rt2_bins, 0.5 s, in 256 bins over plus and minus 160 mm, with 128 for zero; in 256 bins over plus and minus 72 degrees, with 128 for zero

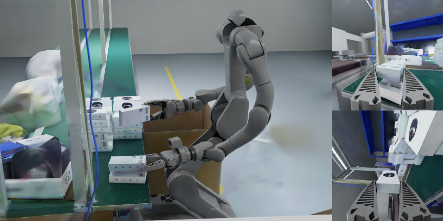R 444 -37 201, 84 53 8, 10 0 -100, 86. L 493 300 77, 96 29 0, 29 -96 -4, 96. Camera 540 1843 896, -10 -93 -34, -99 11 0

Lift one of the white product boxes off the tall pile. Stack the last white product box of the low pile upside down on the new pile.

0 128 129 129 131 129 129 160 128 128 118 126 128 129 136
